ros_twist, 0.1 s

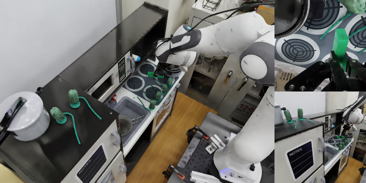R 530 -203 77, 34 12 -93, -37 93 -1, 15. Camera 215 506 964, 31 -50 -81, -85 -53 0

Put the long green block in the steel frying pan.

twist: {linear: {x: -0.011, y: 0.119, z: 0.048}, angular: {x: 0.01, y: -0.01, z: -0.08}}
gripper: {position: 0.000}
